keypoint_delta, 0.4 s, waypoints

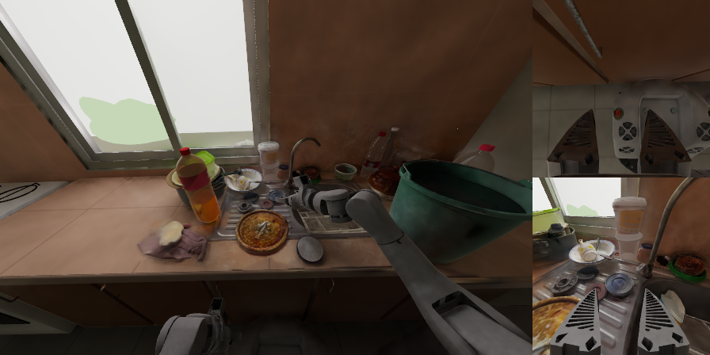R 84 487 573, -33 54 77, 92 0 40, 101. L -196 859 152, 0 99 17, 100 0 -2, 119. Base. Camera 556, -2 55 84, 100 3 0

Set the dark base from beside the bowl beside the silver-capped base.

R452503500537505542571510477 L500500500500500500500501500 B500500500
